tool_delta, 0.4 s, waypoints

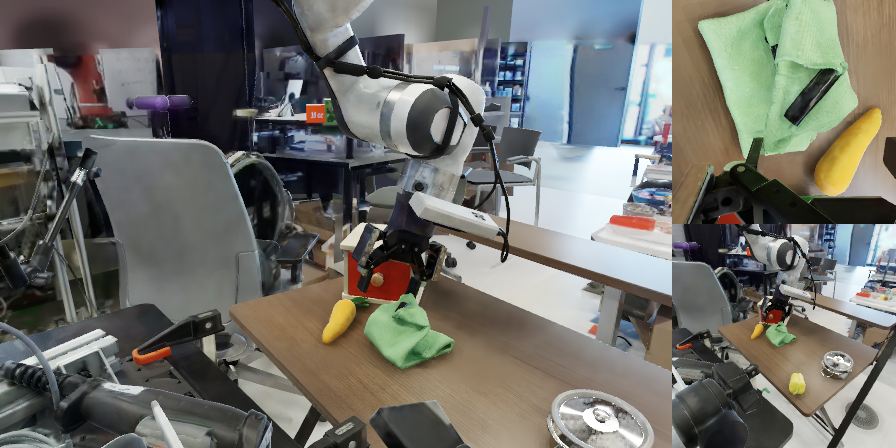R 80 312 679, -31 94 -11, -88 -33 -35, 89. Camera 380, 0 27 96, 100 0 0

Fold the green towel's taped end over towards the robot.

R516567494503503500500
